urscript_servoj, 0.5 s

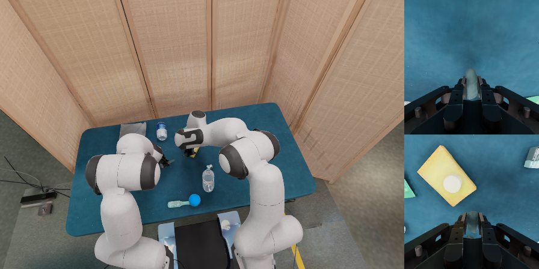R joints 8 30 17 -114 12 144 38, 545 33 80, -8 25 -96, -94 -34 -1, 19. L joints -18 19 10 -136 -62 151 -103, 506 157 59, 12 -39 -91, 96 28 0, 18. Camera -155 -14 1262, 57 -4 -82, -10 -99 -2
servoj([0.1337, 0.5250, 0.2903, -1.9984, 0.2048, 2.5126, 0.6550]) # right
rq_move(198) # right
servoj([-0.3101, 0.3369, 0.1779, -2.3665, -1.0889, 2.6413, -1.7942]) # left
rq_move(202) # left

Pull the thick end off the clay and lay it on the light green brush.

servoj([0.1259, 0.4007, 0.3837, -2.1671, 0.1990, 2.4832, 0.4567]) # right
rq_move(255) # right
servoj([-0.2778, 0.1747, 0.2551, -2.5322, -0.9754, 2.5889, -1.7226]) # left
rq_move(254) # left
